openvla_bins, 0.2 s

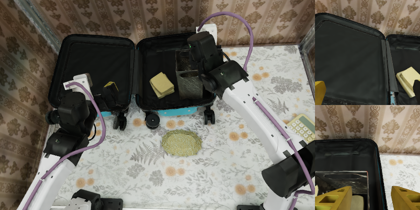R 155 -179 737, 11 -53 84, 99 -4 -16, 41. L -201 -55 737, 4 -67 74, 96 -17 -20, 93. Camera 898, -10 -42 -90

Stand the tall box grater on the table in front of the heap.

129 126 147 124 129 128 98 128 128 128 128 128 128 255
